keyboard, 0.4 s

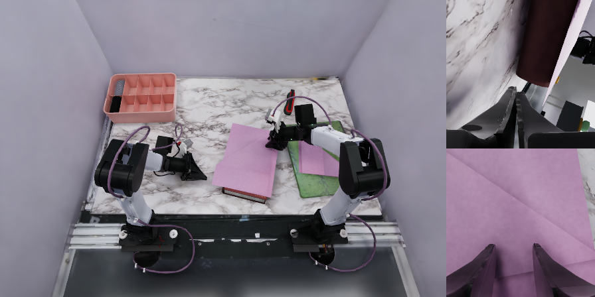R 196 869 531, -75 59 29, 36 1 93, 31. L -65 907 392, 89 45 9, 45 -89 8, 0. Camera 946, 1 87 49, 100 -1 0

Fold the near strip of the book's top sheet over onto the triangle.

R> d2 f13 s4 k3 e1 l1 x1 L> r1 w1
